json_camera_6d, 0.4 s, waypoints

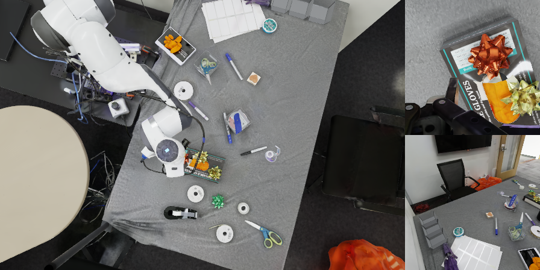R -105 85 1118, 0 11 99, 64 -76 8, 88. Camera 1312, 0 -12 -99
{"arm": {"position": [-0.105, 0.085, 1.118], "rotation": [-0.769, -0.635, 0.073, 0.639, -0.764, 0.085], "gripper": 0.088}}

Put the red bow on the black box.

{"arm": {"position": [-0.102, 0.091, 1.117], "rotation": [-0.768, -0.636, 0.075, 0.640, -0.763, 0.090], "gripper": 0.088}}
